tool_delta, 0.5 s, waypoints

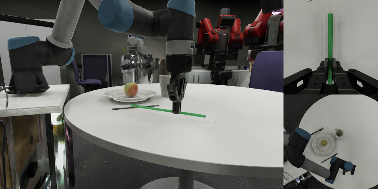R 108 136 512, -1 100 0, -48 0 -88, 5. Camera 180, 0 19 98, 100 0 0

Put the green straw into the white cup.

R501500487500501500495
